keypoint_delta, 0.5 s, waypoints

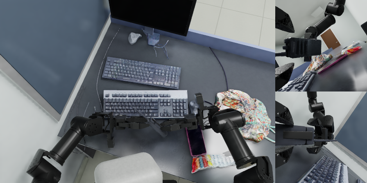R 101 1117 310, -98 15 -13, 5 84 55, 51. L 41 1110 327, 100 -4 -4, 5 84 54, 74. Camera 1243, -1 91 41, 100 1 0

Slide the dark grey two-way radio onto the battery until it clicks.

R500500500502534522498466477 L509500499501496496500503501
